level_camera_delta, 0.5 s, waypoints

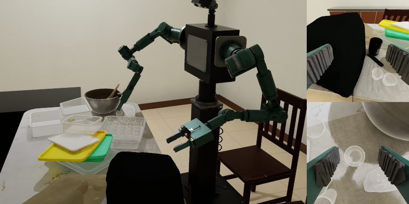R -227 805 2119, -49 87 5, 9 -1 100, 58. L 87 683 1327, -89 34 -31, -33 0 94, 80. Camera 888, 0 34 94, 100 0 0

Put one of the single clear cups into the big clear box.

R495537491499500501499 L499498499500500500500
